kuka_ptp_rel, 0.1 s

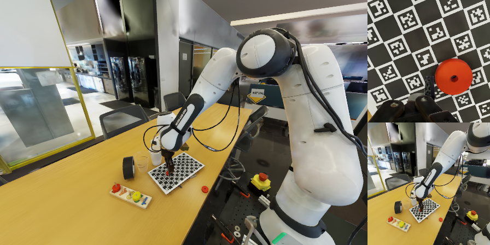R joints -5 27 14 -126 -9 149 -46, 522 100 46, -8 2 -100, -88 47 8, 54. Camera 108 450 609, 60 -67 -43, -74 -68 3

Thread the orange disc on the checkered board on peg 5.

PTP_REL {A1 0.04, A2 0.09, A3 -0.05, A4 0.03, A5 0.00, A6 0.05, A7 0.00}
GRIP(54.2)
